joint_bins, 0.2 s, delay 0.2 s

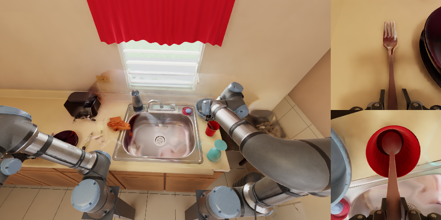R joints -85 -93 -113 -59 105 -251, 499 -332 165, 5 26 -97, -97 24 1, 22. L joints 5 -116 -117 -41 50 97, 258 845 23, 64 0 -77, -1 -100 -1, 26. Camera -101 -46 911, 67 2 -74, 4 -100 1

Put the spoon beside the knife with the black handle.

129 130 137 117 128 129 0 128 128 128 128 128 128 75
